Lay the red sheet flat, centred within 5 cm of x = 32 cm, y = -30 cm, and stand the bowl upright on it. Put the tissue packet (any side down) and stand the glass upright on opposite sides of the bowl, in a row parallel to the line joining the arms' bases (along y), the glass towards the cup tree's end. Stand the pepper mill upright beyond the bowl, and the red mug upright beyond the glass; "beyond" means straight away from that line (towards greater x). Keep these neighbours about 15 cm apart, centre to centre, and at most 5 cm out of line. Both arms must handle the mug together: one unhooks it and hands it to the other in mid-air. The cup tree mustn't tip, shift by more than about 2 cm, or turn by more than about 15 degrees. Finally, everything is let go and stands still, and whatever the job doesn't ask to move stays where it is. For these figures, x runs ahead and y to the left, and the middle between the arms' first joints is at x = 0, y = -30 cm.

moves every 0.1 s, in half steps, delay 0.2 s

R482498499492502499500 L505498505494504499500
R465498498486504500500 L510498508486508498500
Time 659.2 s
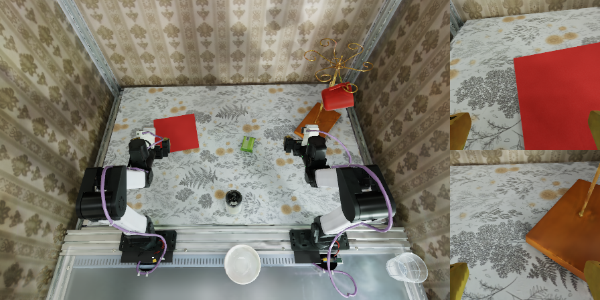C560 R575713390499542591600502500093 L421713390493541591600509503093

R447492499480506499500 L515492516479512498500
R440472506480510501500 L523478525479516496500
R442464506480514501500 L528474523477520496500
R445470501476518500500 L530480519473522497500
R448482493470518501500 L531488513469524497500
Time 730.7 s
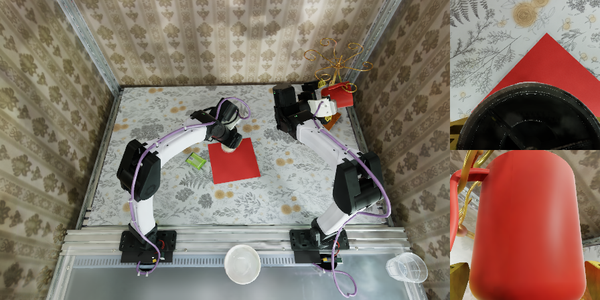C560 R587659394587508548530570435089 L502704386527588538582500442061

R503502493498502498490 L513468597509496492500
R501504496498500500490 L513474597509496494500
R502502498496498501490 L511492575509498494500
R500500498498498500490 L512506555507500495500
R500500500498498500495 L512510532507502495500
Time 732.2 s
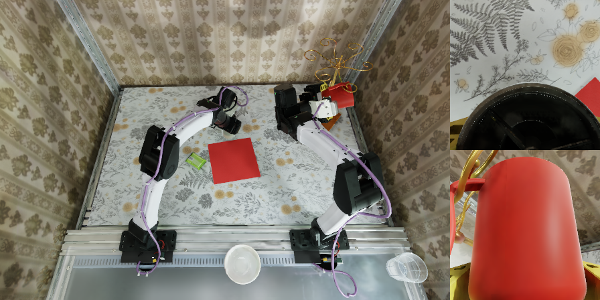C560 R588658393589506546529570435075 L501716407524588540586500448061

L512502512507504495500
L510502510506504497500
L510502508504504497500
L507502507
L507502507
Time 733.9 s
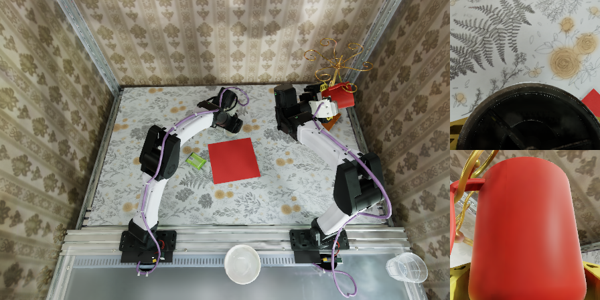C560 R588658393588506546530569434075 L503716410528586543585500447061

R482496499493462519500
R484496499491460518500
R486494500489460516500
R488494502486462513500
R490494502486462511500
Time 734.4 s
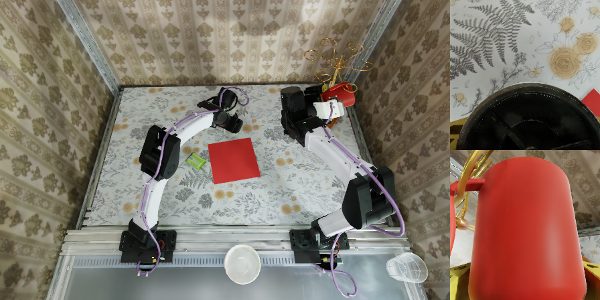C560 R586658392577517561535570437075 L503716410528586543585500447061

R490492502486462511500
R492494501485462509500
R490492502485462509500
R488494500485462507500
R488494502485462507500
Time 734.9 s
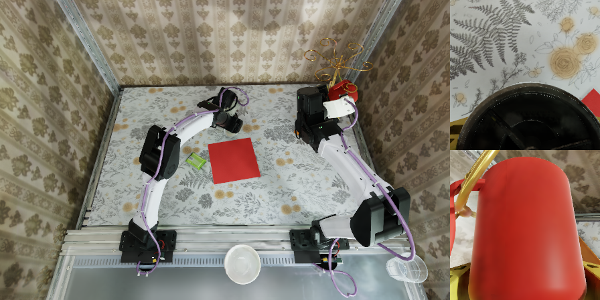C560 R587657391561529574543566439075 L503716410528586543585500447061

R488494502485464507500
R488494502485464507500
R487494504489474504500
R487494504492482503500
R487496506496490503500
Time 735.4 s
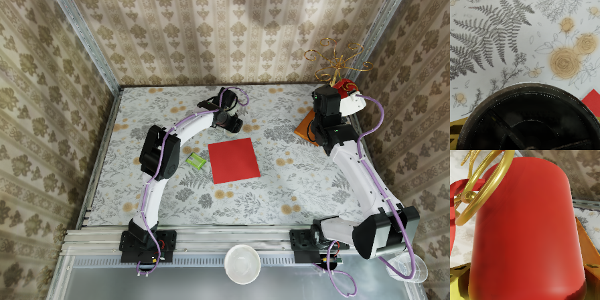C560 R588656390544537582552563443075 L503716410528586544585500447061

R489494506498494502500
R491494506
R493494505
R495492505
R495494505
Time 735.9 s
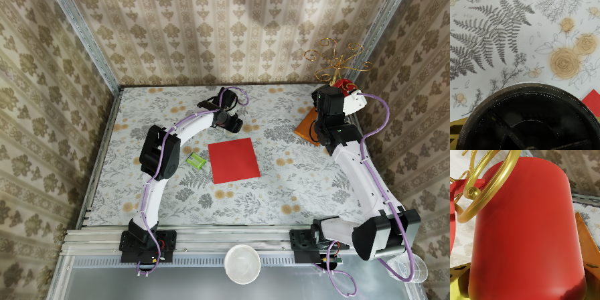C560 R587656390540539583555562444075 L503716410528586544585500447061

R495494507
R497494507
R497494507
R499494506
R499494504
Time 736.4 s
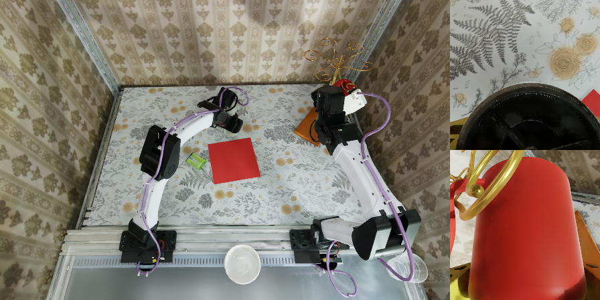C560 R587656389539541583555562444075 L503716410528586544585500447061

R499494504
R499494504
R501494504
R500494502
R502496502
R502494502
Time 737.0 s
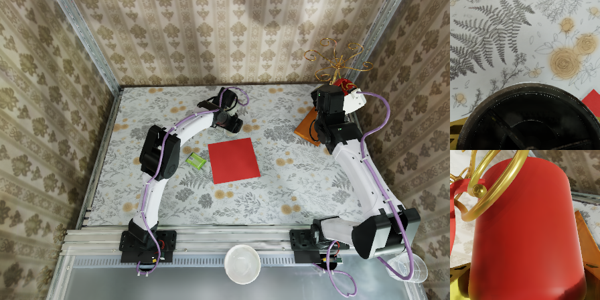C560 R587656390539541583555562444075 L503716410528586544585500447061

R502494502
R500494500
R500496500
R502496500
R502496500
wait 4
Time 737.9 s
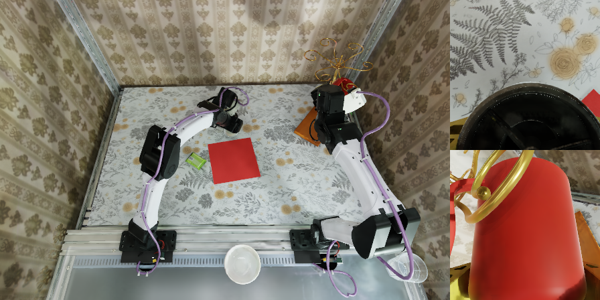C560 R586656390539540583555562444075 L503716410528586544585500447061

R505498505
R506496513
R509494519
R510492523
R516488520502502502500
R515488516502504500500
R521488515502506500500
R525488514502508498500
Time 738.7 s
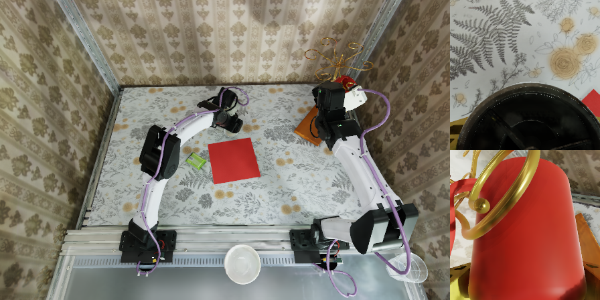C560 R588656393540540583554563444075 L503716410528586544585500447061

R522490510502506498500
R522492508502506498500
R519494507499508496500
R519494507499508496500
R521494506499508496500
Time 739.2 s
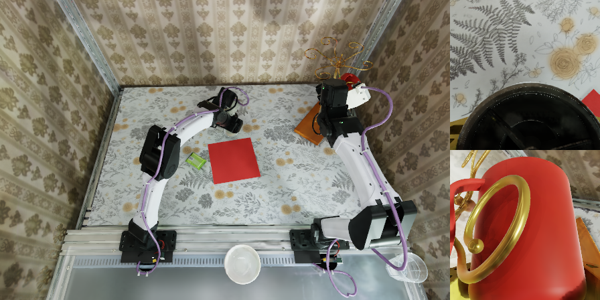C560 R591654394543539582552563443075 L503716410528586544585500447061

R525494506499508496500
R523494506499508494500
R517494505497506496500
R509494505
R509492503
